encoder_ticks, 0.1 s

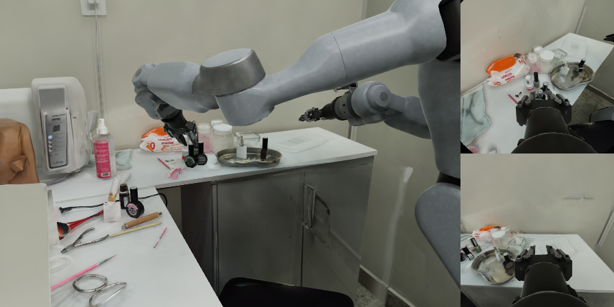R joints -47 71 -19 117 48 -25 78, 526 -115 130, 89 -26 -37, -28 -96 0, 34. L joints -2 -46 32 -54 -31 21 58, 686 226 75, 34 -61 -72, -87 -49 0, 34. Camera -255 902 438, 71 -63 -32, -66 -75 0
1515,2859,1833,3384,2597,1761,2938,34,2026,1524,2412,1436,1701,2286,2704,34

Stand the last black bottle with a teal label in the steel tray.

1515,2859,1833,3384,2597,1761,2938,35,2031,1509,2415,1453,1704,2278,2697,35
